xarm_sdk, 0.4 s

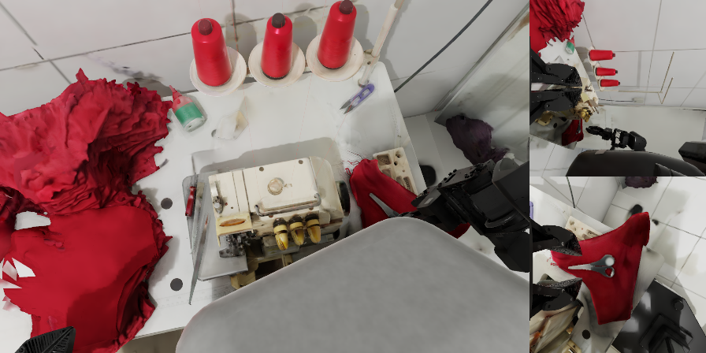R 254 -280 104, 14 9 -99, -53 85 0, 40. L 148 291 324, 64 -76 -9, -77 -64 0, 0. Camera 148 31 856, 29 -6 -95, -19 -98 0
right.set_servo_cartesian([253.5, -280.1, 103.7, 179.8, 9.7, -147.7])
right.set_gripper_position(365)
left.set_servo_cartesian([148.4, 291.2, 323.7, -177.6, -85.1, -52.4])
left.set_gripper_position(0)

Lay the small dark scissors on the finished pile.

right.set_servo_cartesian([255.8, -279.5, 112.5, 179.9, 10.0, -147.8])
right.set_gripper_position(368)
left.set_servo_cartesian([148.5, 291.2, 323.9, -176.9, -85.1, -53.1])
